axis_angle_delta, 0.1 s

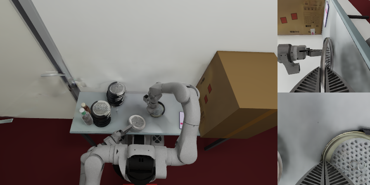R 423 -91 25, 0 -1 -100, 69 -73 0, 0. L 275 70 92, 69 -71 -16, -11 12 -99, 9. Camera -152 25 1295, 53 0 -85, 4 -100 3

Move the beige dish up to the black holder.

right position: -0.4 0.8 0.2; rotation: 0.53 -0.05 0.85 0.3
left position: 0.1 -0.1 -0.1; rotation: -0.88 0.03 0.47 0.2; gripper: 0.0
